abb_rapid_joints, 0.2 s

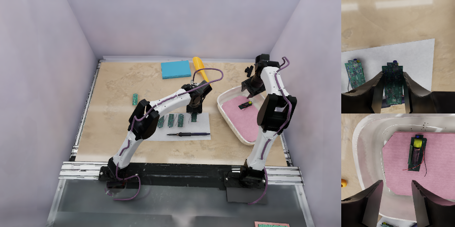R joints -7 123 110 -64 7 54, 450 -351 108, 20 -15 -97, -87 -48 -10, 47. L joints -48 131 113 -52 -11 -43, 345 -65 65, 36 -12 -93, -7 -99 10, 28. Camera -163 24 977, 47 4 -88, 5 -100 -2
T_ROB_R: MoveAbsJ [-7.4,123.0,110.1,-63.7,6.7,53.6], vmax, fine, tool0;
T_ROB_R: g_MoveTo 46.8;
T_ROB_L: MoveAbsJ [-48.4,131.3,113.2,-51.9,-11.2,-43.3], vmax, fine, tool0;
T_ROB_L: g_MoveTo 28.4;

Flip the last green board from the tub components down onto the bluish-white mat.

T_ROB_R: MoveAbsJ [-8.1,123.1,103.5,-57.9,7.5,53.8], vmax, fine, tool0;
T_ROB_R: g_MoveTo 47.5;
T_ROB_L: MoveAbsJ [-48.9,134.3,110.9,-51.3,-14.0,-43.1], vmax, fine, tool0;
T_ROB_L: g_MoveTo 9.7;
